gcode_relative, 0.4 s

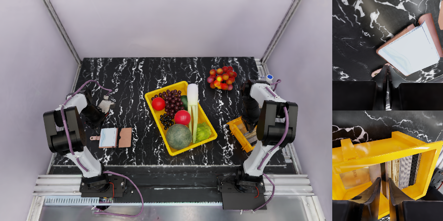R 244 -381 67, -27 -42 -87, -81 -38 44, 10. L 255 362 33, 1 -19 -98, -54 -83 15, 0. Camera -172 14 963, 50 1 -86, 0 -100 -1

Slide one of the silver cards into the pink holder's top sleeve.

T1 G91 G1 X8.8 Y4.2 Z1.2 A0.7 B-1.7 C-0.1 S7.8
